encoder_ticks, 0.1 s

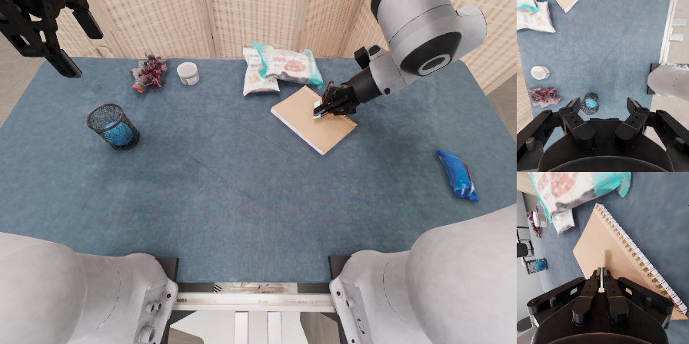R joints -3 21 -4 -139 68 132 -107, 445 -192 36, 5 67 -74, -6 -74 -67, 4. L joints 0 -40 0 -154 -1 111 44, 324 244 304, -3 0 -100, -100 0 3, 85. Camera 20 -9 511, 44 -1 -90, -1 -100 0
2011,2285,2001,467,2818,3550,827,4,2044,1588,2044,300,2042,3314,2554,85

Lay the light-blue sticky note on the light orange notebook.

2011,2283,2001,464,2816,3549,829,17,2044,1588,2044,300,2042,3314,2554,85
